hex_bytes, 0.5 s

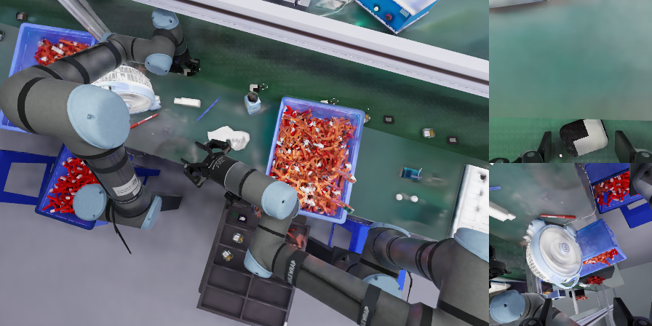R -151 670 132, -76 49 44, -58 -20 -79, 60. L -251 982 561, 0 100 0, -96 0 26, 62. Camera 1008, 0 99 15, 100 0 0

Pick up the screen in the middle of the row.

80080080080080080051D80180A836800800800482
